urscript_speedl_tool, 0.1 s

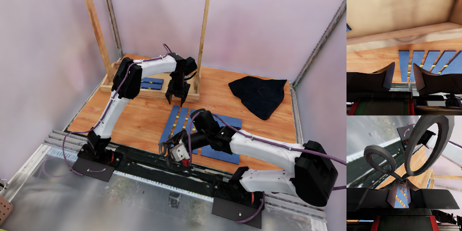R -16 679 408, -88 48 -5, -42 -72 56, 25. L 14 760 719, 2 99 12, 96 1 -28, 58. Camera 810, 0 77 64, 100 0 0

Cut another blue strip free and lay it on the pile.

speedl(in_tool([0.069, -0.032, 0.036, 0.03, 0.03, 0.00]), a=5) # right
rq_move(255) # right
speedl(in_tool([-0.013, 0.000, 0.068, 0.00, -0.01, 0.05]), a=5) # left
rq_move(122) # left
